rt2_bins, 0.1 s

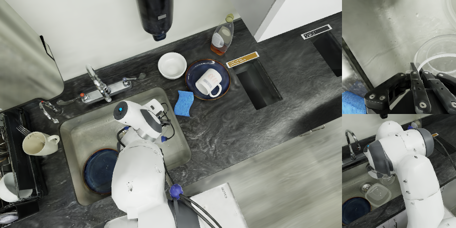R 578 -170 -63, -9 -43 -90, 44 79 -42, 5. Camera 359 -116 884, 26 -10 -96, -36 -93 0

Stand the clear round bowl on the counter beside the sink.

0 128 128 137 128 128 128 255
